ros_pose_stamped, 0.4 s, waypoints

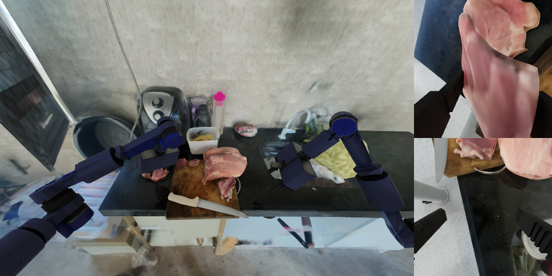R 503 -276 137, 8 37 -93, 97 -23 -1, 82. L 580 206 82, 5 30 -95, 55 -81 -22, 44. Base. Camera 171 -1 600, 79 -3 -61, -2 -100 2
right_pose: {position: {x: 0.5034, y: -0.2761, z: 0.1372}, orientation: {x: -0.771, y: -0.608, z: -0.147, w: 0.121}}
right_gripper: {position: 0.0820}
left_pose: {position: {x: 0.5801, y: 0.2059, z: 0.0821}, orientation: {x: -0.948, y: -0.279, z: -0.067, w: 0.138}}
left_gripper: {position: 0.0441}
base: {forward: 0.0000, left: 0.0000, turn_left: 0.000}

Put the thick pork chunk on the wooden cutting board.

right_pose: {position: {x: 0.5031, y: -0.2764, z: 0.1370}, orientation: {x: -0.771, y: -0.608, z: -0.147, w: 0.121}}
right_gripper: {position: 0.0817}
left_pose: {position: {x: 0.5744, y: 0.1142, z: 0.0783}, orientation: {x: -0.962, y: -0.227, z: -0.073, w: 0.132}}
left_gripper: {position: 0.0391}
